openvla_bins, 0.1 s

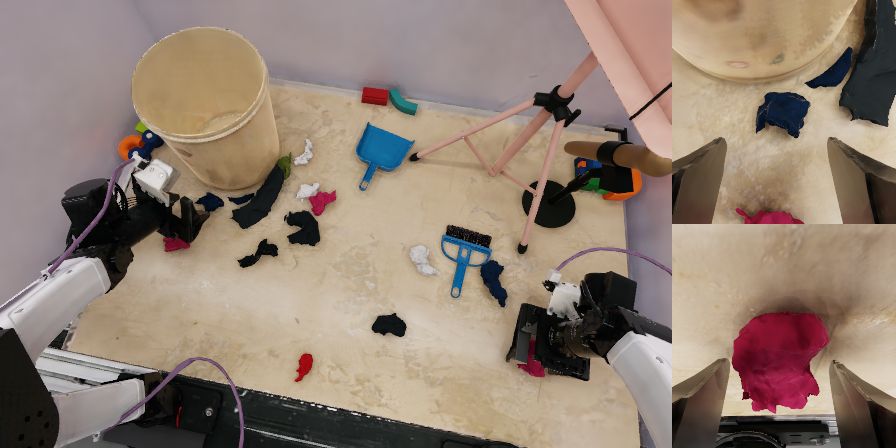R 371 258 687, -1 34 94, 96 28 -9, 72. L -301 -40 745, 44 -52 73, 86 48 -18, 73. Camera 755, 0 -33 -94

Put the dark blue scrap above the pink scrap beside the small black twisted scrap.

127 130 128 127 127 128 205 128 128 128 128 128 128 207
